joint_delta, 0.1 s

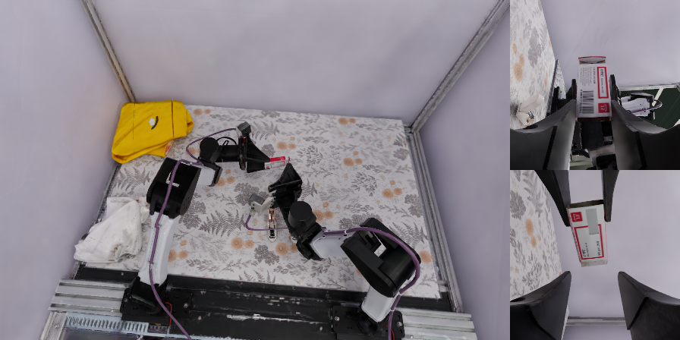R joints 45 105 37 66 22 -86, 385 -47 172, 92 40 -2, 4 -3 100, 55. L joints -15 139 79 78 70 -109, 424 15 165, 7 -99 9, -1 9 100, 37. Camera -106 25 987, 52 3 -86, 8 -100 2

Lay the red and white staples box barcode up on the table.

R511462487434611621495 L500500500500500500498
